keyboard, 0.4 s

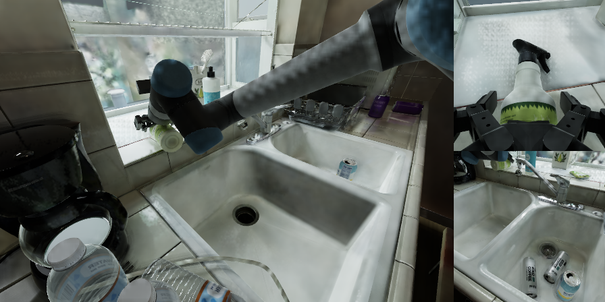R -231 237 566, -43 62 65, 83 0 56, 81. Camera 370, 0 51 86, 100 1 0

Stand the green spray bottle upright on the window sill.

> d5 f5 s8 k7 q1 l5 z4
